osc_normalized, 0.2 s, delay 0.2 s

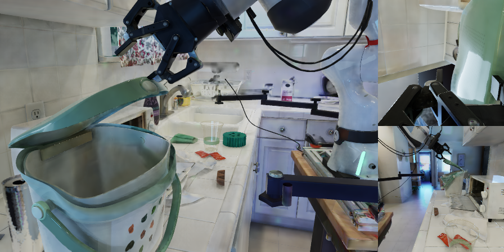R 575 431 353, 79 -11 -61, -60 7 -79, 60. Camera 435 889 374, 10 -96 -25, -99 -10 0

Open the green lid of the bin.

[0.129, -0.037, 0.095, 0.000, 0.000, 0.000, -0.36]
